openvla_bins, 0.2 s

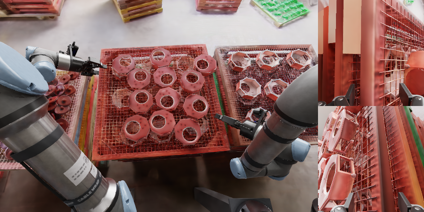R 294 55 736, -65 -33 69, 64 26 72, 66. L -311 -200 841, 74 4 68, 65 -35 -68, 67. Camera 762, 1 -39 -92

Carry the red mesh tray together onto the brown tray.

128 128 128 128 128 128 190 128 128 128 128 128 128 190
